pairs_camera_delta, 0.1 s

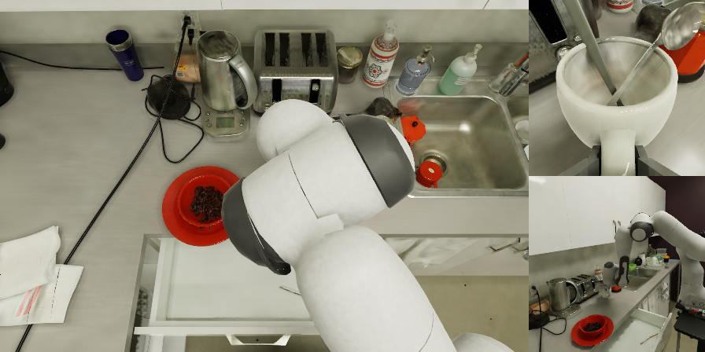R 139 -89 982, 29 3 96, 82 51 -27, 6. Camera 1141, -1 -45 -89

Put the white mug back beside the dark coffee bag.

position x=+17 y=-16 z=-15 rotation rx=+0.0 ry=-1.5 rz=-3.2 grip=-6
